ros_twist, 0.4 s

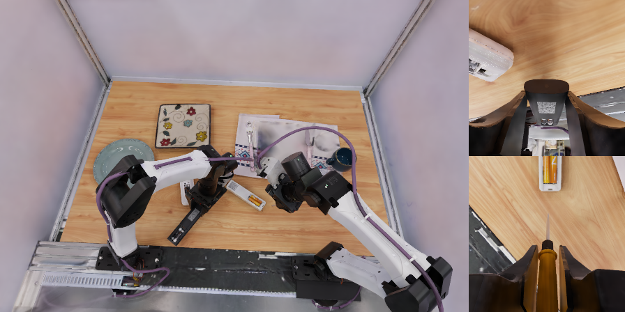R 166 -155 150, 24 40 -89, 84 -55 -2, 18. L 165 101 47, -15 12 -98, -56 -83 -2, 39. Camera -106 -17 937, 47 1 -88, 4 -100 1

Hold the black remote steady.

right_twist: {linear: {x: 0.000, y: 0.000, z: 0.000}, angular: {x: 0.00, y: 0.00, z: 0.00}}
right_gripper: {position: 0.000}
left_twist: {linear: {x: 0.012, y: -0.020, z: -0.004}, angular: {x: 0.01, y: 0.00, z: 0.70}}
left_gripper: {position: 0.024}
